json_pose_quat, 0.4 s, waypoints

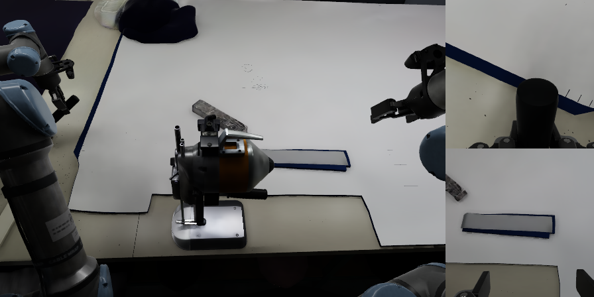R 379 -451 419, 47 2 -88, 2 -100 -1, 88. L 726 520 129, -4 -11 -99, -91 -40 8, 33. Camera -120 -1 896, 65 -6 -76, -4 -100 5
{"right": {"position": [0.379, -0.451, 0.419], "rotation": [0.005, -0.970, -0.010, -0.241], "gripper": 0.088}, "left": {"position": [0.726, 0.520, 0.129], "rotation": [0.055, 0.837, -0.545, 0.014], "gripper": 0.033}}

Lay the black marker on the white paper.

{"left": {"position": [0.722, 0.367, 0.086], "rotation": [-0.031, 0.924, -0.335, -0.182], "gripper": 0.000}}
